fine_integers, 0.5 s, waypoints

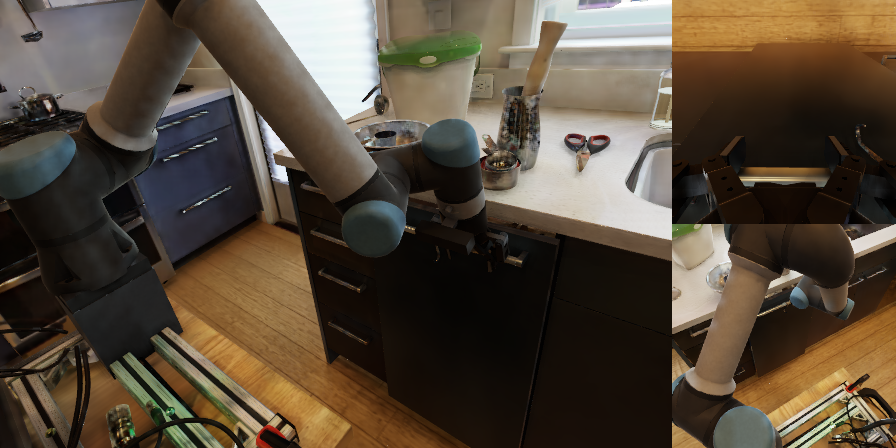R 488 -481 -92, 33 0 -94, 0 100 0, 70. Camera -103 -733 382, 60 62 -51, 65 -75 -13
48761,-48137,-9216,60,28046,-9,6986

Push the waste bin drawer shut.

51627,-48046,-9101,-35,27992,-17,6974
